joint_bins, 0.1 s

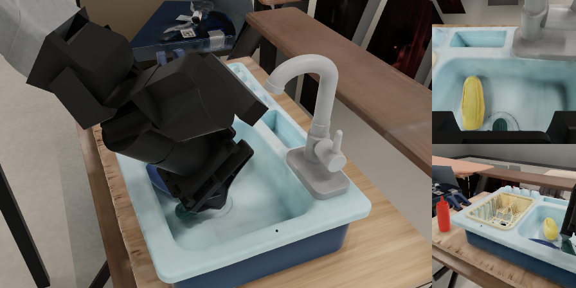R joints -35 103 68 -23 -34 -31, 374 -172 59, 68 20 -71, 15 -98 -13, 38. Camera 240 -541 460, 28 72 -63, 93 -37 -1

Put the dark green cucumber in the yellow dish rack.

128 128 128 128 128 128 133
